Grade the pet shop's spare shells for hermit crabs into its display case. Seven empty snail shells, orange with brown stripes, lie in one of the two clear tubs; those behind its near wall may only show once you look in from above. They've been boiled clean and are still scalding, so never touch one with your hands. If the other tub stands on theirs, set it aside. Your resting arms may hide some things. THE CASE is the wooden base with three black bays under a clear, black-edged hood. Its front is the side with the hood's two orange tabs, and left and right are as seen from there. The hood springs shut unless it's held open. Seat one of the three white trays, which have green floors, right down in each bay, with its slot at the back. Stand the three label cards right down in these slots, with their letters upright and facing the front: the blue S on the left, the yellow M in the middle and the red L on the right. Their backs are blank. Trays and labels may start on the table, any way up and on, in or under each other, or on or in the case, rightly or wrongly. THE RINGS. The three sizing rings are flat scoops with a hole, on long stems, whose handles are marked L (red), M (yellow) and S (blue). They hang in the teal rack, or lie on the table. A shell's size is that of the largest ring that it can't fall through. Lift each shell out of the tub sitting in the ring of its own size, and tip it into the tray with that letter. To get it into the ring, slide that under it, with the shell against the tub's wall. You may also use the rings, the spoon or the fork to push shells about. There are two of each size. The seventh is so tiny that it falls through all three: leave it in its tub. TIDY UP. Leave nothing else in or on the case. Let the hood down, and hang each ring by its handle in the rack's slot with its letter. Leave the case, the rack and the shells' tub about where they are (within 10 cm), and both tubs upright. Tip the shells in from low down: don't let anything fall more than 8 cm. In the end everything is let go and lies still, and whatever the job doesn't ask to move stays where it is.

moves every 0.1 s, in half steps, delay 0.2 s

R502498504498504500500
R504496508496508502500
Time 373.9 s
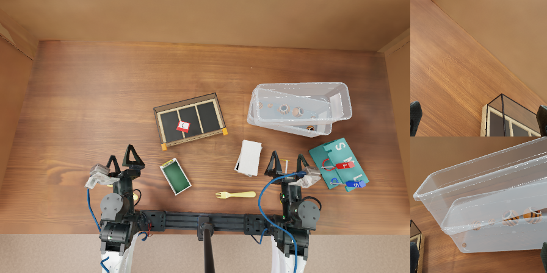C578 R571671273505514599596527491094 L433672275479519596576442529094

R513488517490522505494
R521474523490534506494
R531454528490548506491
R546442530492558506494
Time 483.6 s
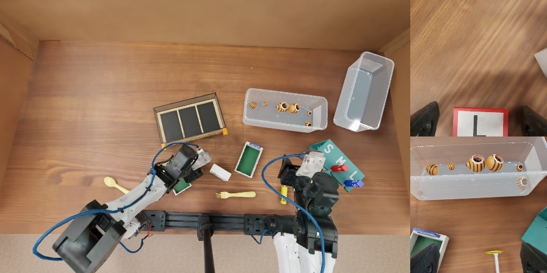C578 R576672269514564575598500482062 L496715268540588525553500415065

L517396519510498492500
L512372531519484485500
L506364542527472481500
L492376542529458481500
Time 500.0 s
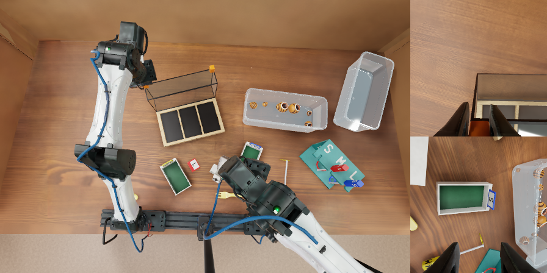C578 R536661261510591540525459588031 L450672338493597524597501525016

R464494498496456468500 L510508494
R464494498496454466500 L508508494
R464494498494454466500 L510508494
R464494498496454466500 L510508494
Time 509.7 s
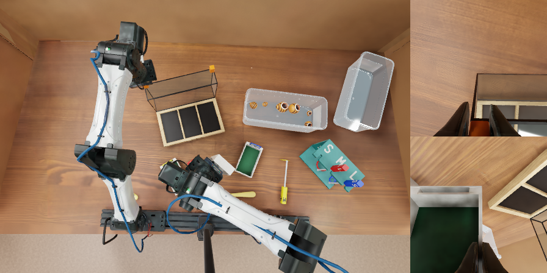C578 R509679269523585548429481568003 L450672338493597524597501525016

R504468532510542546498 L510508494
R500472532512542547498 L510508494
R502476532512542547498 L510508494
R506480530510540546498 L510508494
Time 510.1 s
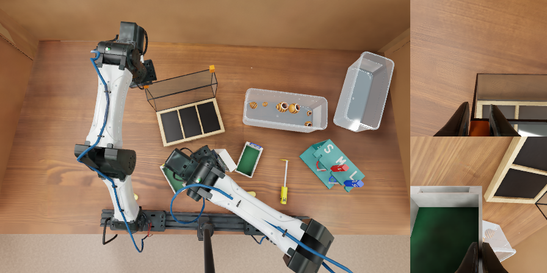C578 R510677276517586547450467580003 L450672338493597524597501525016

R511486527508540542498 L510508494
R513492523506542540498 L508508494
R513496521506542542498 L510508494
R513496523506542542498 L510508494
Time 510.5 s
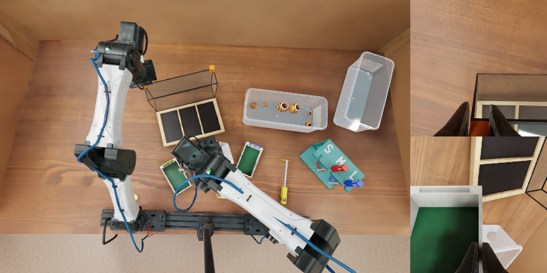C578 R509675283509586550474453585003 L450672338493597524597501525016

R513494523506542542498 L510508494
R511492523506542544498 L510508494
R511492521506540544498 L510508494
R513492523506540546498 L508508494
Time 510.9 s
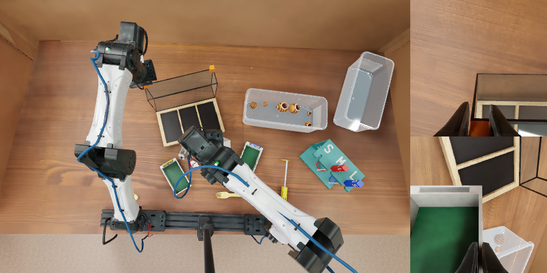C578 R510675289503585553501447585003 L450672338493597524597501525016

R511490523506540546498 L508508494
R511492523504538546498 L510508494
R509490524504538548498 L510508494
R511490523504538548498 L510508494
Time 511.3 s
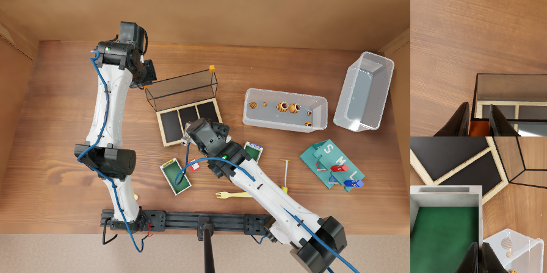C578 R511676295498583556525446580003 L450672338493597524597501525016

R509490524504538548498 L510508494
R509490524506538548498 L508508494
R507490524506538548498 L508508494
R509492522504536548498 L510508494
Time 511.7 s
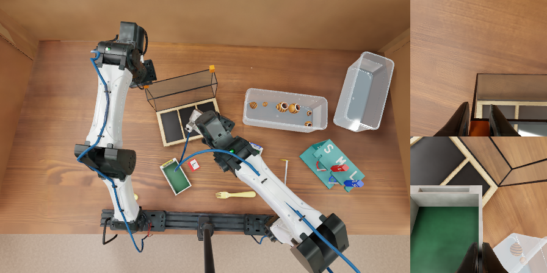C578 R512676302491579561550451571003 L450672338493597524597501525016

R509492524504536548498 L510508494
R509502524504536548498 L508508494
R507512526504536548498 L510508494
R509538526502536548498 L510508494
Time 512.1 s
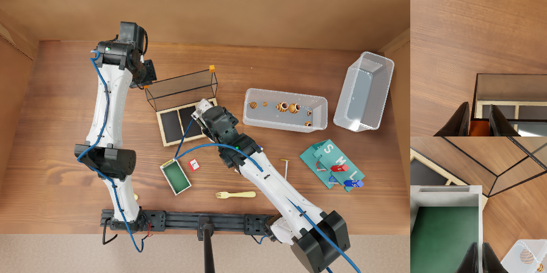C578 R512675308486573567572460557003 L450672338493597524597501525016

R511560525498534548498 L510508494
R513588521496532544498 L510508494
R511596517494530542498 L510508494
R508582508494522534498 L510508494
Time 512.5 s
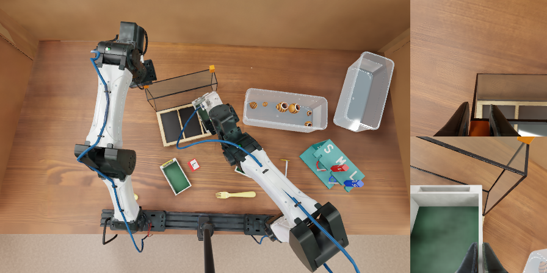C578 R513680317482562576589478539003 L450672338493597524597501525016

R508572504495518528498 L510508494
R506558504497514526498 L508508494
R506556502497512522498 L510508494
R508552498497510518498 L510508494
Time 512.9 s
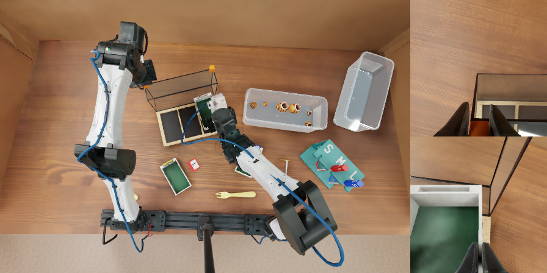C578 R513691320481558579595491530003 L450672338493597524597501525016

R506540494497508514498 L510508494
R506532492497506510498 L510508494
R506528492499504510498 L510508494
R506526492498502508498 L510508494
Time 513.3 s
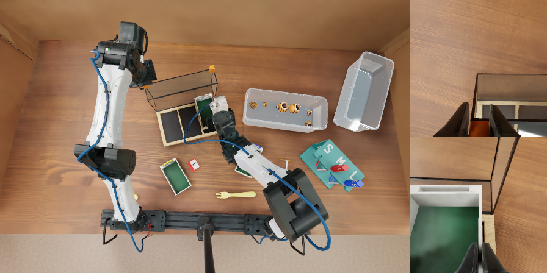C578 R513697322480557580596496527003 L450672338493597524597501525016

R507530490496502506498 L510508494
R505528490498502506498 L510508494
R505526490498502506498 L508508494
R505522490 L510508494
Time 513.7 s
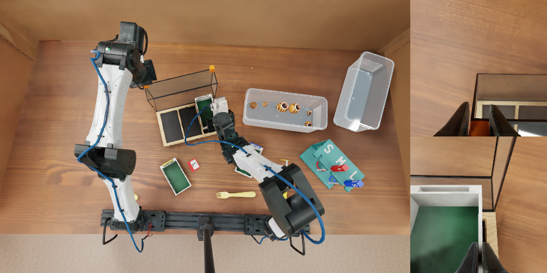C578 R513700322480555581597498526003 L450672338493597524597501525016

R505516488 L510508494
R505510490 L510508494
R505506490 L510508494
R505508490 L510508494
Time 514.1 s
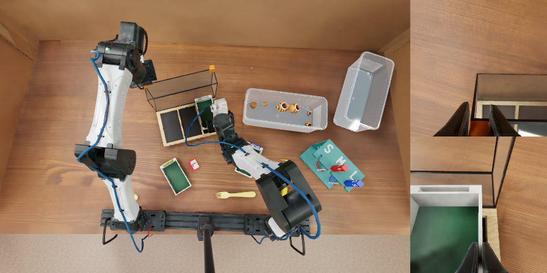C578 R513702322480555581597498526003 L450672338493597524597501525016

R505508490 L508508494
R504504492 L508508494
R502500496 L510508494
L510508494
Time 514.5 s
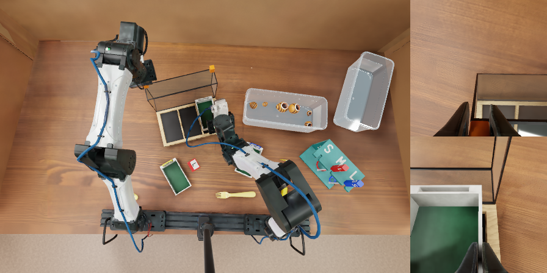C578 R514703321480556580597499525003 L450672338493597524597501525016

R500494500 L510508494
R500494500 L510508494
R500494500 L510508494
R500494502 L508508494
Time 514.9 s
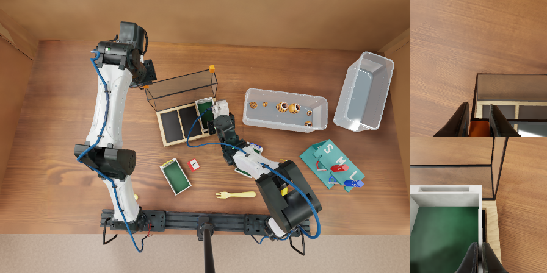C578 R514703321479556580597500525003 L450672338493597524597501525016

R500492502 L510508494
R500494502 L510508494
R498494502 L510508494
R498494502 L510508494
R494488508504500502498 L510508494
R491480516506500502498 L510508494
R493490520 L510508494
R495500522502500500498 L510508494
R495502520 L510508494
R497510514500498496498 L510508494
R496518508498498496498 L510508494
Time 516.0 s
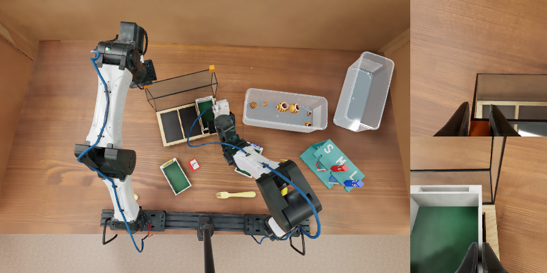C578 R514702322479555581597501524003 L450672338493597524597501525016

R498524506496498494498 L510508494
R500528504496498494498 L510508494
R500530502494498494498 L510508494
R500526502496498494498 L510508494
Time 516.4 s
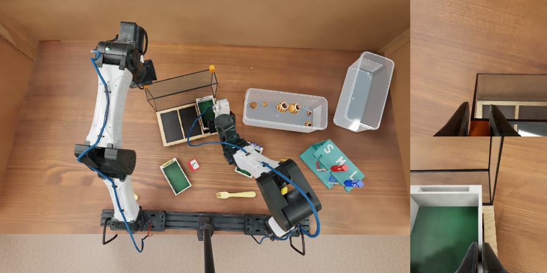C578 R514703322479555581597501524003 L450672338493597524597501525016

R498522502496498494498 L510508494
R498520502496498494498 L510508494
R498520502496498494498 L510508494
R498520502496498494498 L510508494
R498520502496498494498 L510508494
R498516504 L510508494
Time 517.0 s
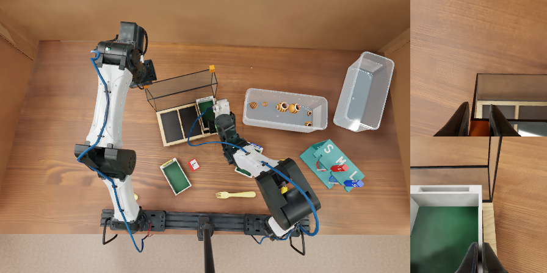C578 R514704322480556580597501524003 L450672338493597524597501525016

R496504506 L510508494
R498504504 L510508494
L510508494
L510508494
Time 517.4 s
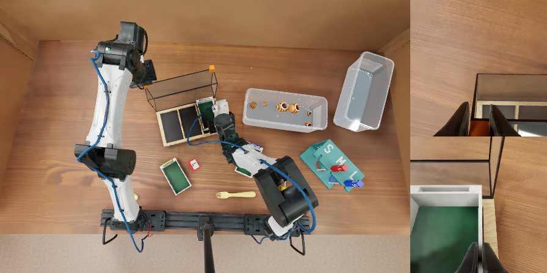C578 R514706322480557579597499525003 L450672338493597524597501525016

L510508494
L510508494
L510508494
L510508494
L510508494
L510508494
L510508494
R502506496 L510508494
R504510494496500498498 L510508494
R506516492494500496498 L510508494
R506522492494500496498 L510508494
R505522490494500496498 L510508494
R505526490492500496499 L508508494
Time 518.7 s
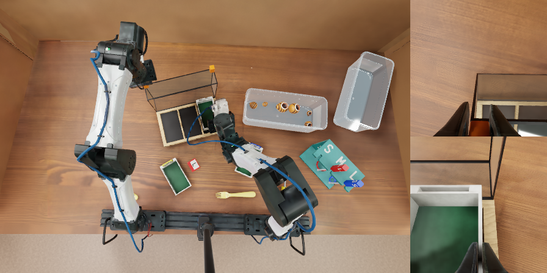C578 R514706322480558579597499525003 L450672338493597524597501525016

R505530490492500494499 L508508494
R505530490492500496499 L508508494
R505528490492500496499 L508508494
R505530490492500494499 L510508494
R505530490492500494499 L508508494
R505528490494500496499 L508508494
R505528490494500496499 L510508494
R505530490492500494499 L510508494
R505530490492500494499 L508508494
R505530490492500494499 L508508494
R505528490494500496499 L510508494
R505528490494500496499 L510508494
R505530490492500494499 L508508494
R505530490492500494499 L508508494
R504516492496500496499 L510508494
R502502496498500498499 L510508494
R502494496500500500499 L508508494
R500484500502500502499 L508508494
R498474502506500502499 L510508494
R496464504508500504499 L510508494
R496468504508500504499 L508508494
R496472504506500504499 L508508494
R498472504506500504499 L510508494
R496472504506500504499 L510508494
R496472504506500504499 L508508494
R496472504506500504499 L508508494
R496472504506500504499 L508508494
R498472504506500504499 L510508494
R498472504506500504499 L510508494
R496472504506500504499 L510508494
R498472504506500504499 L510508494
R498472504506500504499 L508508494
R496472504506500504499 L508508494
R496472504506500504499 L510508494
R496472504506500504499 L510508494
R498488500502500500499 L508508494
R500500496498498498499 L508508494
R500506494 L508508494
R502514492496498498499 L510508494
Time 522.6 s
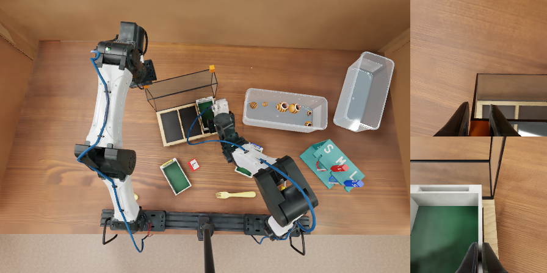C578 R514706322480558579597499525003 L450672338493597524597501525016

R501522490494498496499 L510508494
R501522490494498496499 L508508494
R503528490494498496499 L508508494
R503534488492498496499 L510508494
R505540488490498495499 L510508494
R505540488490498495499 L508508494
R505536488492500494499 L508508494
R503530490494500496499 L508508494
R503532490492500496499 L510508494
R503532490492498496499 L510508494
R503532490492498496499 L510508494
R503532490492498496499 L508508494
R503532490492500496499 L508508494
R503532490492500494499 L508508494
R503532490492500494499 L510508494
R503532490492498496499 L510508494
R503530490492498496499 L508508494
R503532490492498496499 L508508494
R503532490492500496499 L510508494
R503532490492500494499 L510508494
R503532490492500494499 L510508494
R502518492496498498499 L510508494
R500504494498498498499 L510508494
R500494496500498500499 L508508494
R500486500502500502499 L510508494
R498474502506500502499 L510508494
R496464504508500504499 L508508494
R496468504508500504499 L508508494
R498472504506500504499 L510508494
R498472504506500504499 L510508494
R498472504506500504499 L510508494
R498472504506500504499 L510508494
R498472504506500504499 L508508494
R498472504506500504499 L510508494
R498476504506500504499 L510508494
R498482502 L508508494
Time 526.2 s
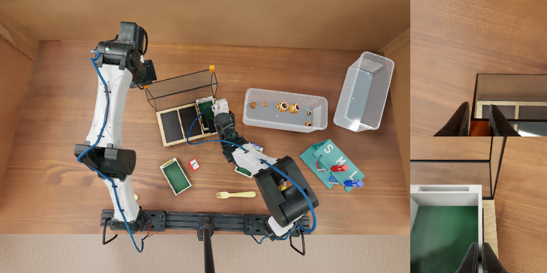C578 R514705322480557579597499525003 L450672338493597524597501525016

R498494500 L508508494
L510508494
L510508494
L510508494
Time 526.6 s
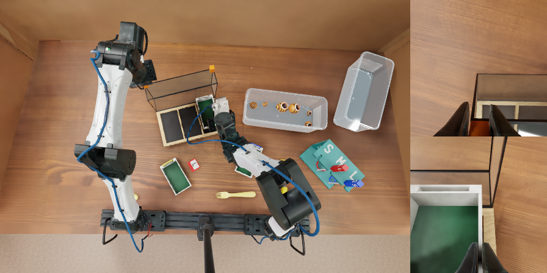C578 R514703323479556580597499525003 L450672338493597524597501525016

L508508494
L508508494
L510508494
L510508494
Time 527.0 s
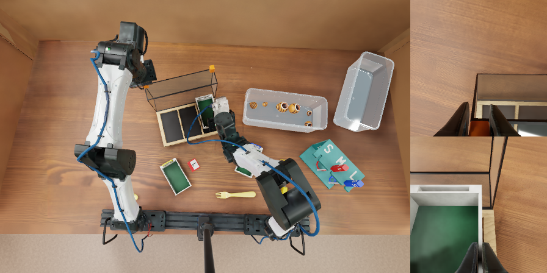C578 R514702323479555581597500525003 L450672338493597524597501525016

R500504496 L510508494
R500502498 L508508494
R502518494496500498498 L508508494
R504532492492500496498 L510508494
R504532492492500496498 L510508494
R503542488490500495498 L510508494
R505552486488500493498 L508508494
R507554486486500493498 L510508494
R507560484484500493498 L510508494
R507562484484500493498 L510508494
R507562484484500493498 L508508494
R507558484486500493498 L508508494
R505546486488500495498 L510508494
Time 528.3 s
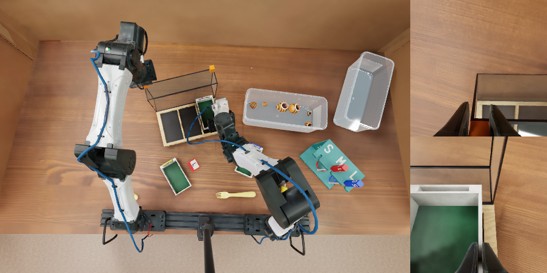C578 R514705323480557579597499525003 L450672338493597524597501525016

R505536490490500497498 L510508494
R505536490490500497498 L508508494
R503536490492500496498 L510508494
R503536490492500494498 L510508494
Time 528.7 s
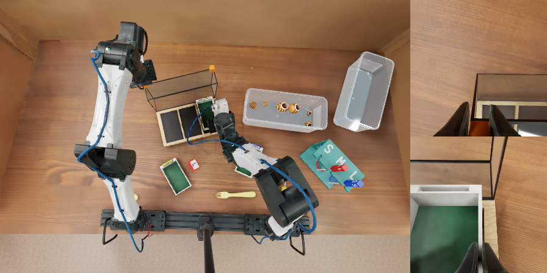C578 R514706322480558579597499526003 L450672338493597524597501525016

R505536490490500495498 L508508494
R505536490490500495498 L508508494
R505536490492500494498 L510508494
R505534490492500496498 L510508494
R506534492492500496498 L508508494
R505532490492500494498 L510508494
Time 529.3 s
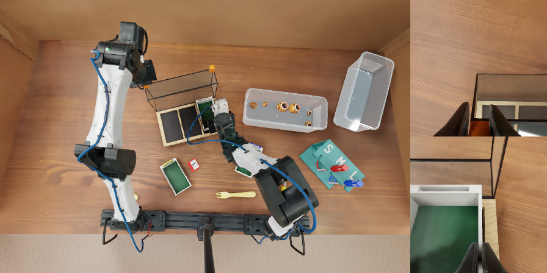C578 R514706322479558579597499526003 L450672338493597524597501525016

R503530490492500494498 L510508494
R505530490492500494498 L510508494
R508530492492500494498 L508508494
R508530492492500494498 L510508494
R506530492492500494498 L510508494
R506530492492500494498 L510508494
R506530492494500494498 L510508494
R506530492494500496498 L508508494
R506530492492500494498 L508508494
R504518494496500496498 L508508494
R502502496498500498498 L510508494
R502494498500500500498 L510508494
R502484502502500502498 L508508494
R500474504506500502498 L510508494
R496462504508500504498 L510508494
R496468504508500504498 L508508494
R498472504506500504498 L508508494
R498472504506500504498 L510508494
R498472504506500504498 L510508494
R498472504506500504498 L510508494
R498472504506500504498 L510508494
R498472504506500504498 L510508494
R498472504506500504498 L508508494
R498474504506500504498 L508508494
R496474504506500504498 L510508494
R496478504 L510508494
R498486504 L508508494
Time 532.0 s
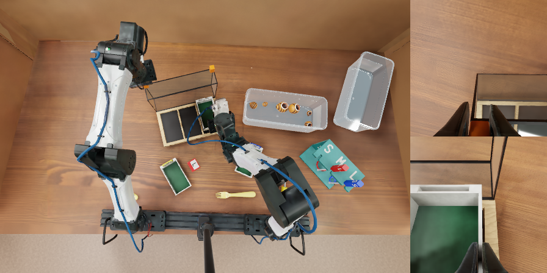C578 R514705322479557579597500526003 L450672338493597524597501525016

R500494502 L510508494
L510508494
L508508494
R500514500498500498498 L510508494
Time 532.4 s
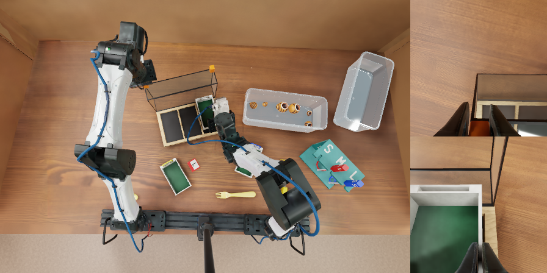C578 R514703323479556580597500526003 L450672338493597524597501525016

R502528496494500496498 L510508494
R502530496494500496498 L508508494
R504540494492500494498 L510508494
R506548494490500495498 L510508494
R506552492490500493498 L508508494
R505556490488500493498 L508508494
R505554490488500493498 L510508494
R506554492490500493498 L510508494
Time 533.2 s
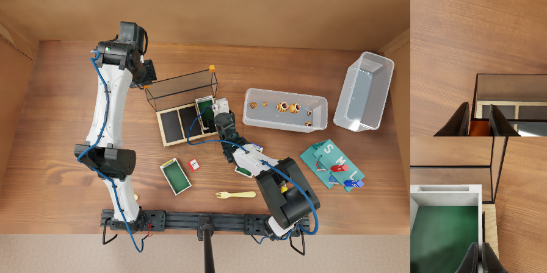C578 R514705322479557579597500526003 L450672338493597524597501525016

R506544492492500494498 L508508494
R506534494494500494498 L510508494
R504534494492500494498 L510508494
R504534494492500494498 L508508494
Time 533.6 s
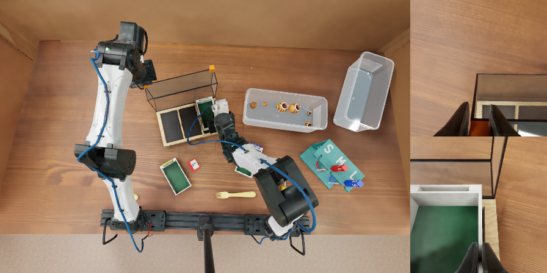C578 R514706322479558579597500526003 L450672338493597524597501525016

R504532494494500494498 L510508494
R506534494492500494498 L508508494
R506534494492500494498 L510508494
R506532496494500496498 L510508494
R504532494494500496498 L508508494
R504532494492500494498 L510508494
R504530494492500496498 L508508494
R504530494494500496498 L508508494
